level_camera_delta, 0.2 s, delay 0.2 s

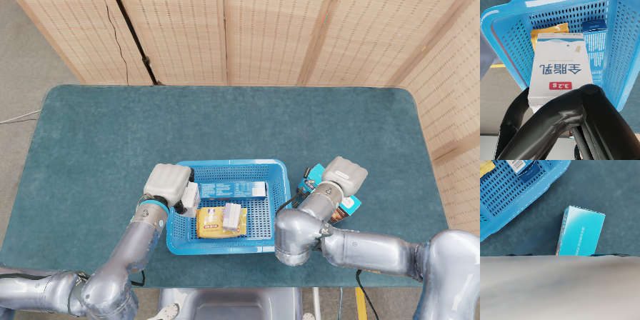R 250 673 200, -15 98 9, 58 1 81, 66, tips -23 86 127, -34 140 136, -34 78 85, -46 79 69, -62 78 62. L -120 648 165, 44 89 -13, 16 7 99, 61, tips 23 88 124, 39 138 134, 37 79 83, 48 81 66, 63 82 57. Camera 856, 2 93 38, 100 -2 0

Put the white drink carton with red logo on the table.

R480497496501482501509t500500500i500500500 L445488511499514499491t500499501i500500500
